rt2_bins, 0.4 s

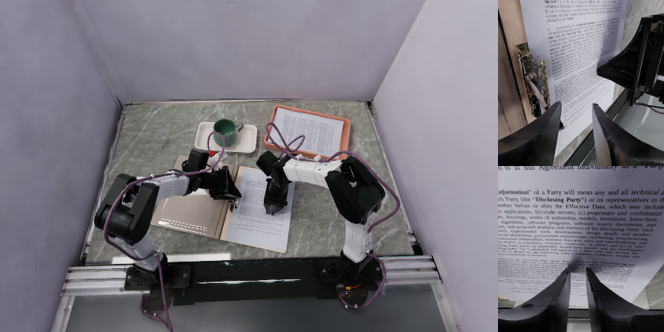R 222 -68 17, -1 10 -99, -24 -97 -10, 18. L 262 59 66, 17 -77 -62, -14 -64 76, 35. Camera -180 31 957, 53 -2 -85, -3 -100 1

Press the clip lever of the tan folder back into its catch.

0 128 128 128 128 128 128 203 115 132 111 128 128 128 152
